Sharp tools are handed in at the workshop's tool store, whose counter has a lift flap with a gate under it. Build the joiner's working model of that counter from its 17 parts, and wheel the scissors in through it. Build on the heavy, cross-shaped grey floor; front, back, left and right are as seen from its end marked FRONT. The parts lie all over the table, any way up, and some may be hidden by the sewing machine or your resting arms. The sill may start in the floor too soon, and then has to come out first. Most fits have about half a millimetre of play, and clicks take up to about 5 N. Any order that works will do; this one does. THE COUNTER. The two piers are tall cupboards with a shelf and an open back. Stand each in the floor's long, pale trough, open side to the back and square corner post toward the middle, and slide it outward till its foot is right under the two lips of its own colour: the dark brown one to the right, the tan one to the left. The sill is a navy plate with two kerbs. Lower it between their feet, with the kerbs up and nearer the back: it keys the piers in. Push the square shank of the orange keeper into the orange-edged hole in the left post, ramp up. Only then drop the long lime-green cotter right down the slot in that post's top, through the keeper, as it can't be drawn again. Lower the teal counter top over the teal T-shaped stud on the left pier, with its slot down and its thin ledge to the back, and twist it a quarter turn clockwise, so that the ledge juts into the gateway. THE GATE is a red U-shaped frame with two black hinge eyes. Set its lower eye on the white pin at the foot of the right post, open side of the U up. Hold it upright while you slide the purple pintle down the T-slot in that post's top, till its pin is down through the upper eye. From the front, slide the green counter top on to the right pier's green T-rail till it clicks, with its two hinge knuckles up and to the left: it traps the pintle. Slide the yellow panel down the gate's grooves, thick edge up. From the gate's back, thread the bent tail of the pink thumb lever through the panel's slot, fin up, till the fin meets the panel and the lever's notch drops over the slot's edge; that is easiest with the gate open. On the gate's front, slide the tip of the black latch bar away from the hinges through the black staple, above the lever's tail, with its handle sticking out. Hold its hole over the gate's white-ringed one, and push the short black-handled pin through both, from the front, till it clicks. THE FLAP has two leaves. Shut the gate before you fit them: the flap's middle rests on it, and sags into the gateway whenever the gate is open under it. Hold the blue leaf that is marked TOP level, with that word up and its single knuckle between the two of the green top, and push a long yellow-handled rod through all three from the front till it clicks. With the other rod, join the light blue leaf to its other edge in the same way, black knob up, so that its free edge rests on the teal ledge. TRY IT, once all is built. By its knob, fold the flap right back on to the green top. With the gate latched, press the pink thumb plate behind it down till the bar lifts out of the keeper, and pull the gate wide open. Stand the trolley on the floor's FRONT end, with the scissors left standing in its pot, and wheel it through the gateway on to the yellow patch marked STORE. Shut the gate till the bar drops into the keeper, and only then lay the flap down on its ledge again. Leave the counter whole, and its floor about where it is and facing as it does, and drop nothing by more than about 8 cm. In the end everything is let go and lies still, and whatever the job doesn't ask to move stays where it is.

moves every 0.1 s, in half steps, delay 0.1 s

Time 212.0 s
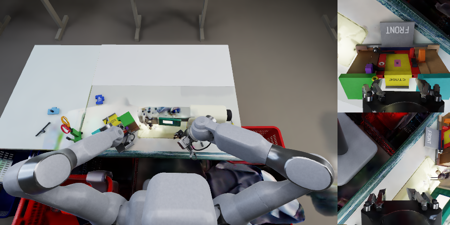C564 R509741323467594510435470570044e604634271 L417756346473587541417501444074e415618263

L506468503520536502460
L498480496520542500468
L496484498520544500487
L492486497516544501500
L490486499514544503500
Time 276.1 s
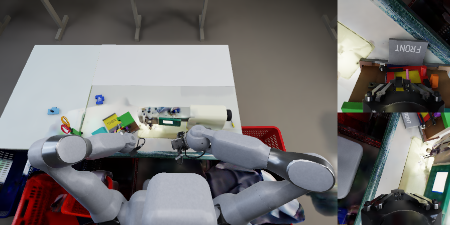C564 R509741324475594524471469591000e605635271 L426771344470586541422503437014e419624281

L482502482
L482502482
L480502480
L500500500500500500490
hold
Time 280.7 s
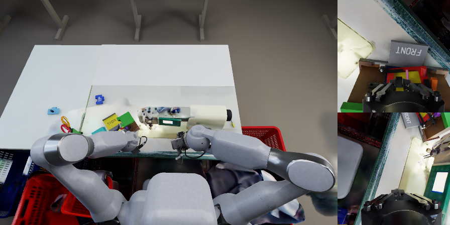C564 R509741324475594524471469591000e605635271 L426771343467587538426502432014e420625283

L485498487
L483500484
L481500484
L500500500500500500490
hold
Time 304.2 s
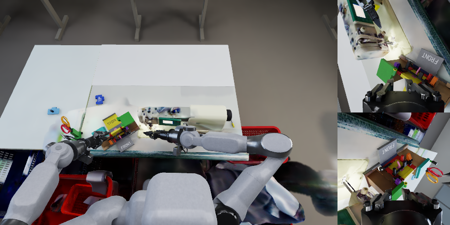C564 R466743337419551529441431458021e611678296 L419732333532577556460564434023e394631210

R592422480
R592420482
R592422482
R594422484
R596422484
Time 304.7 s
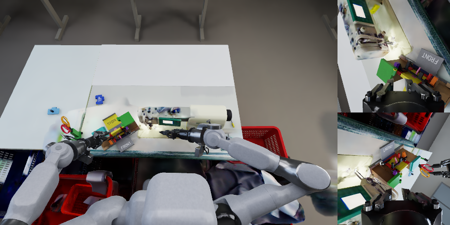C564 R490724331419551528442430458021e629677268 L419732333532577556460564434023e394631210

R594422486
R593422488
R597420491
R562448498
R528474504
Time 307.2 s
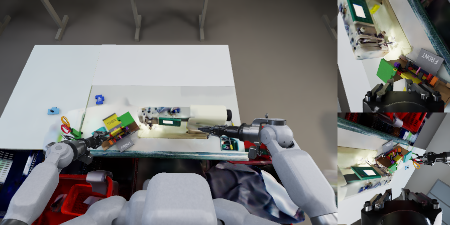C564 R533690323419550529442431458021e610633216 L419732333532577556460564434023e394631210

hold
R512508505502502498500e496496498
R545526518505510488500e483488488
R590546530510518475500e466478475
R632556532517524465500e451470461
R667556523520528460500e438468452
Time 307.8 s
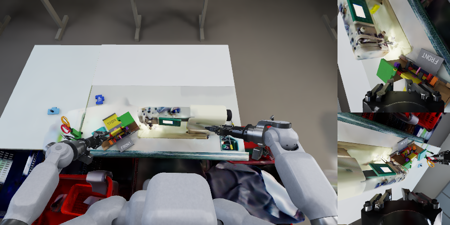C564 R546698328429558540430442459021e605630213 L419732333532577556460564434023e394631210

R691550501518530453500e430470448
R703538476516528451500e425474445
R697526453514524455500e422480447
R678514436512522459500e426486451
R647506429509518465500e434492456
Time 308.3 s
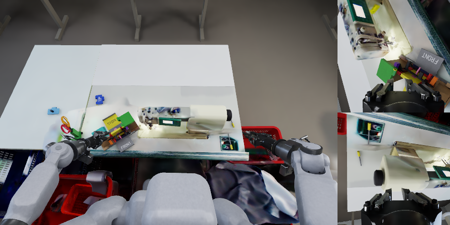C564 R595709324469572562405483472021e588623201 L419732333532577556460564434023e394631210

R604502437506512474500e449496465
R558502457503508486500e472500479
R522500482e489500491
R502500496
hold
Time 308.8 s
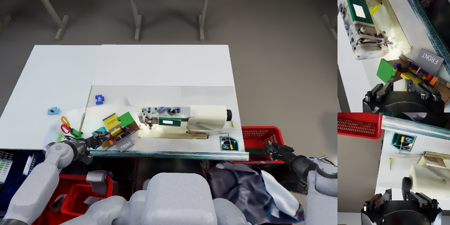C564 R614709313486573567402500480021e578622194 L419732333532577556460564434023e394631210

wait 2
R498528518
R497554536
R488582549
R487592555
R485598557
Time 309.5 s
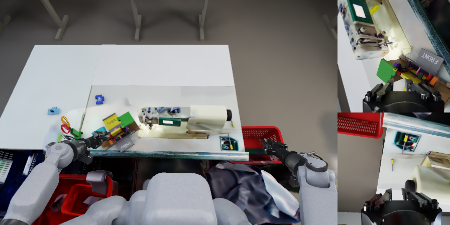C564 R614721321487573567402501480021e587624201 L419732333532577556460564434023e394631210

R485596557
R487596559
R489596559
R491594557
R491594559
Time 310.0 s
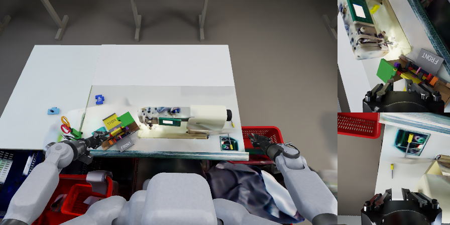C564 R612745336486573567402500480021e609632219 L419732333532577556460564434023e394631210

R491592559
R493590558
R495584554
R496580550
R496572548
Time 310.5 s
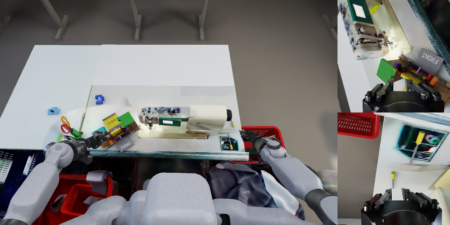C564 R610768350486573567402500479021e626651235 L419732333532577556460564434023e394631210

R498568544
R500562542
R500560540
R499544530
R502528520
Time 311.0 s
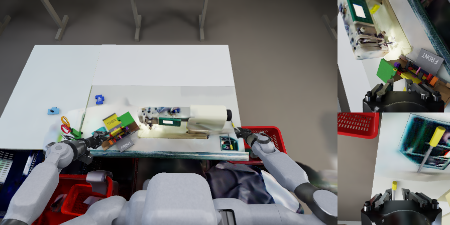C564 R608784361486573566402500479021e635676240 L419732333532577556460564434023e394631210

R503512512
R504504504
hold
hold
hold
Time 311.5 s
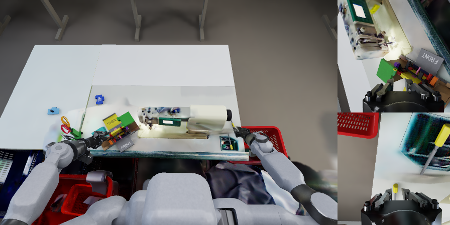C564 R608787363486573567402500479021e637685238 L419732333532577556460564434023e394631211

L483516531505504512540
L467534559510508525540
L456548584511514533535
L449556596513516537516
L447558604512516541506
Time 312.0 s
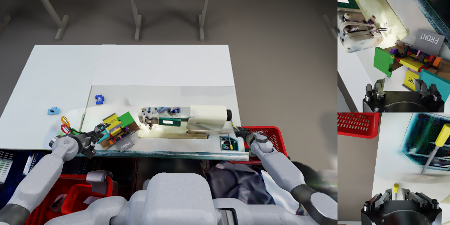C564 R608787363486573567402500480021e637685238 L411739346521578560443559443065e387635222

L447560600508516541500
L447562602506516541500
L443564601504514543500
L445564599504514543500
L445564601502514544500
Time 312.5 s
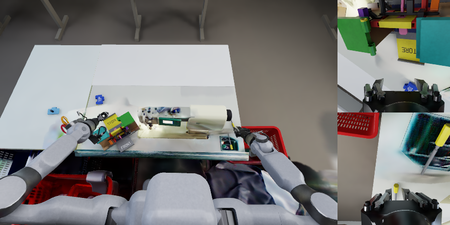C564 R608787363486573567402500480021e637685238 L396753372499576565417536457069e380642251

L443566601498514544500e547512645
L443566601498516546500
L443568601496516546500
L443570599494514546500
L445570601497510532500
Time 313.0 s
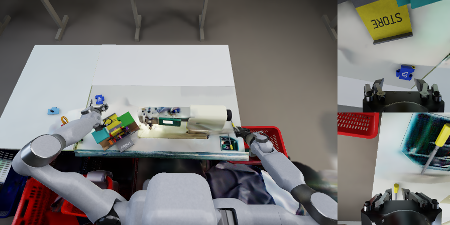C564 R608787363486573567402500480021e637685238 L382768398478572566405499469069e391648284

L447576598498504520500
L455568576497500510500
L475560558
L485532531
L495516510
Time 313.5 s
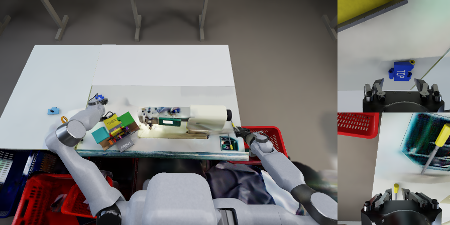C564 R608787363486573567402500480021e637685238 L371783417471569566405486473069e400663304

L502504502
L504504500
L504506498
L504506498
L504504500
hold
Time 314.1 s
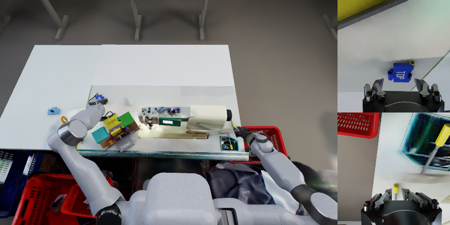C564 R608787363486573567402500480021e637685238 L371784418471570566405486472069e400665305

hold
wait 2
L495508506
L493516513
L490522519
L490522521
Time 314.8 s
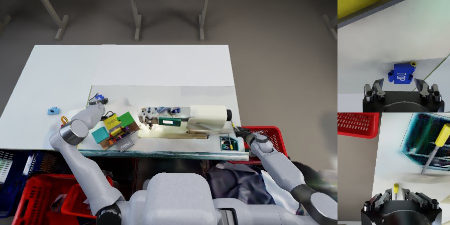C564 R608787363486573567402500480021e637685238 L371786419471570566405486473069e400667306

L492518519
L493516515
L497508510
hold
hold
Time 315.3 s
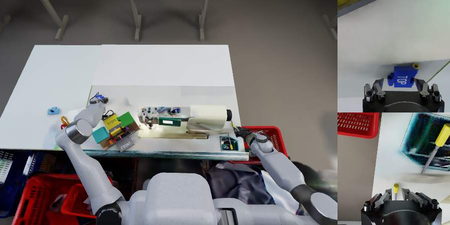C564 R608787363486573567402500480021e637685238 L369790423471570566405486473069e402673309

hold
hold
L498500500500502500460
L498500500500502500460
L496500498500500500460
L496500498500500500460
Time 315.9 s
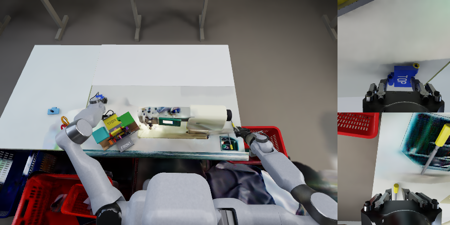C564 R608787363486573567402500480021e637685238 L370790423472570566405486473049e402673309

L498500498500500500460
L498500498500500500460
hold
L500482500
L500464500
L497462488498480498490
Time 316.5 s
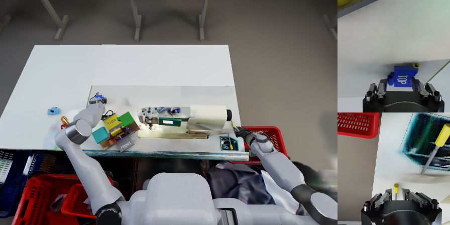C564 R608787363486573567402500480021e637685238 L369789422472570565405486473049e402672308

L494470475495458493490
L509484467493450489490
L509484469493446491490
L505488464495442493490
L505490468498440498490
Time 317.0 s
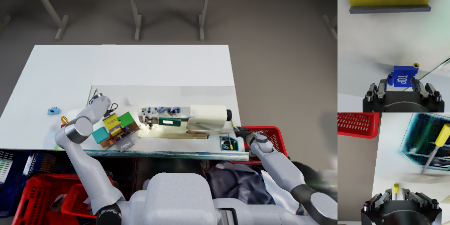C564 R608787363486573567402500480021e637685238 L366785412452576543424488437049e405669309

L502500458498436502490
L502500456500434504490
L500498456503430508490
L496498453505428512490
L499510468505448512490
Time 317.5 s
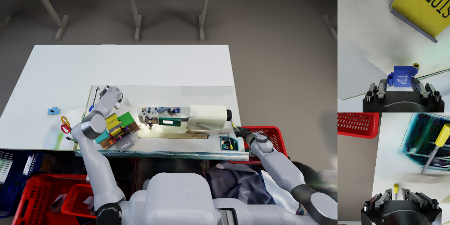C564 R608787363486573567402500480021e637685238 L364783398432573506476485404049e415677317

L500520480505464510490e546564524
L501524490502482504490e531544515
L498520502
L496512502
L502508500
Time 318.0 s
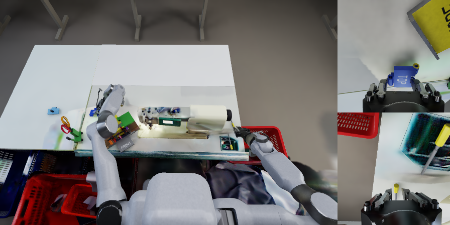C564 R608787363486573567402500480021e637685238 L364787394429570492498486401049e423688321

L502502502
hold
hold
L504502502
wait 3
L500504500
L500508500
L500510500
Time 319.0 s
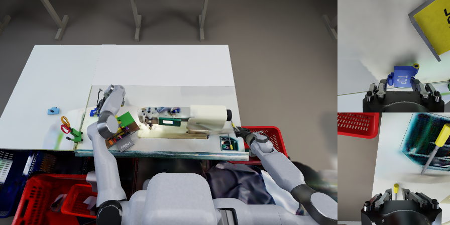C564 R608787363486573567402500480021e637685238 L364788394429570492498487401049e423689322

L502510500
L502510500
L502510500
L502506500
L500500500
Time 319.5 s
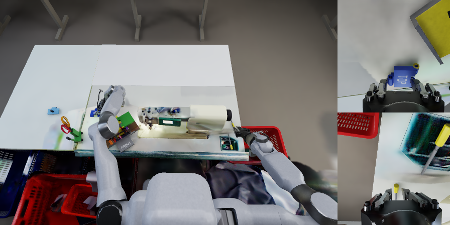C564 R608787363486573567402500480021e637685238 L364790394429569492498487401049e423691322

hold
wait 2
L500500500500500500514
L502500500500500500511
L502500500500500500509
hold
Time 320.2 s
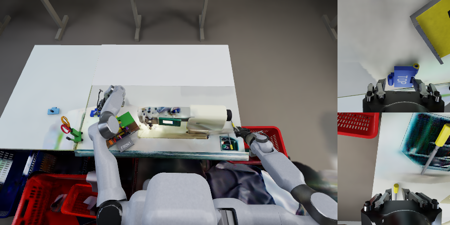C564 R608787363486573567402500480021e637685238 L364790394429569492498487401058e424691322

hold
hold
L512488501
L526474502
L530460507497512494500
L525454508493522485500
